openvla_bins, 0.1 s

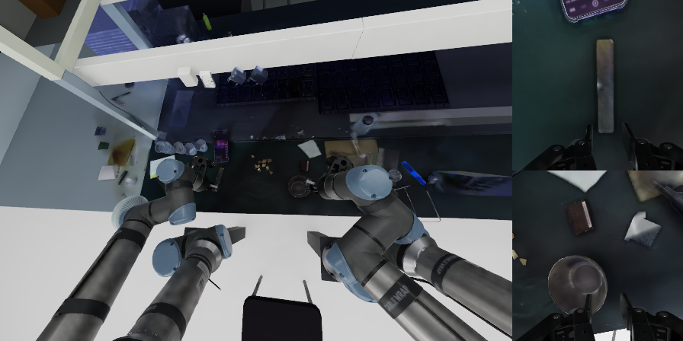R 227 76 660, -6 17 98, 92 39 -1, 36. L -208 80 791, 16 26 95, 95 20 -22, 36. Camera 782, -17 -26 -95

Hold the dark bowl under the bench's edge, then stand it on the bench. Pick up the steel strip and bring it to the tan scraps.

127 129 134 128 128 128 106 129 129 133 128 128 128 106
